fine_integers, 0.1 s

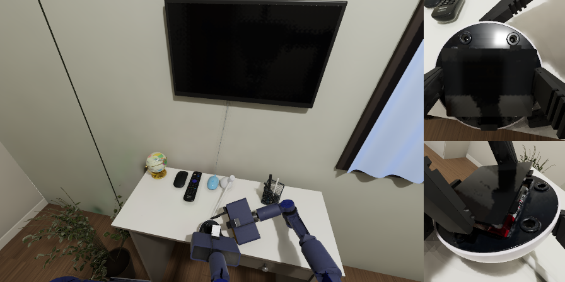R 462 -36 44, -12 93 -35, 85 28 45, 81. L 439 -14 61, 81 7 -59, -7 -97 -22, 59. Base. Camera 40 -3 783, 80 -2 -60, -2 -100 1
46200,-3649,4441,-9827,-19192,-12369,8053,43929,-1449,6101,-26491,2468,-13380,5884,0,0,0

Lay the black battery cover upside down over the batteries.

46200,-3649,4441,-9827,-19192,-12369,6567,43993,-1190,5914,-26557,2459,-13409,5103,1,0,2
